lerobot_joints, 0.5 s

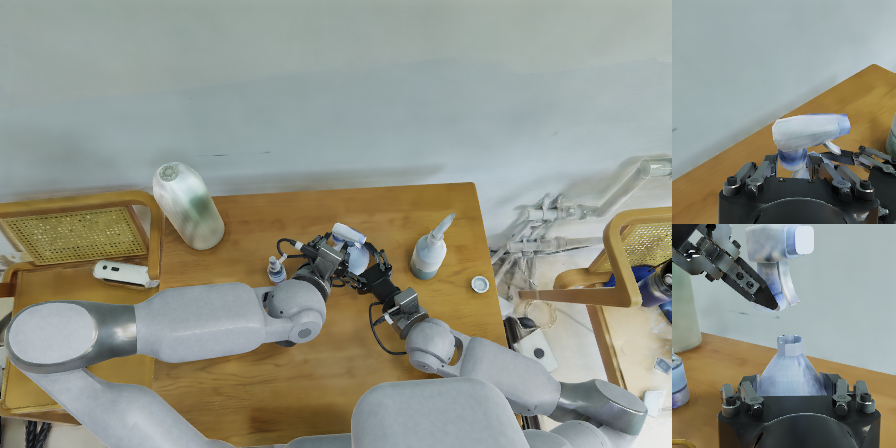R joints -41 44 -27 123 48 -16 33, 495 -2 68, 84 48 -27, 50 -87 1, 68. L joints 122 49 -90 -130 -124 14 -51, 486 23 156, 69 -29 -66, -53 -82 -20, 31. Camera 51 58 1198, 41 -3 -91, -7 -100 0
{"right_j1.pos": -40.8, "right_j2.pos": 43.7, "right_j3.pos": -26.9, "right_j4.pos": 123.3, "right_j5.pos": 48.3, "right_j6.pos": -15.7, "right_j7.pos": 33.4, "right_grip.pos": 77, "left_j1.pos": 122.4, "left_j2.pos": 48.5, "left_j3.pos": -89.9, "left_j4.pos": -130.0, "left_j5.pos": -124.3, "left_j6.pos": 14.1, "left_j7.pos": -51.0, "left_grip.pos": 35}

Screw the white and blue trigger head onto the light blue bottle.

{"right_j1.pos": -40.8, "right_j2.pos": 43.7, "right_j3.pos": -26.9, "right_j4.pos": 123.3, "right_j5.pos": 48.3, "right_j6.pos": -15.7, "right_j7.pos": 33.4, "right_grip.pos": 31, "left_j1.pos": 127.3, "left_j2.pos": 54.0, "left_j3.pos": -96.2, "left_j4.pos": -126.8, "left_j5.pos": -139.3, "left_j6.pos": 2.3, "left_j7.pos": -58.7, "left_grip.pos": 0}
